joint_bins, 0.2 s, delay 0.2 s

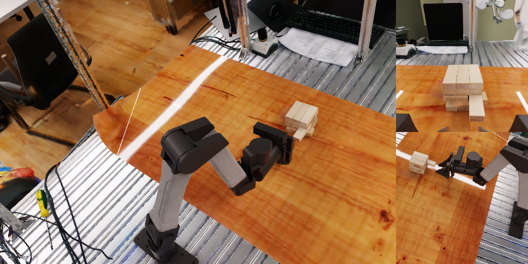R joints -19 118 41 68 -23 -3, 473 -98 38, 99 7 -15, 7 -100 -1, 42. Camera -165 -516 1002, 41 53 -74, 63 -76 -19

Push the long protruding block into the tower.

130 133 138 123 131 128 145
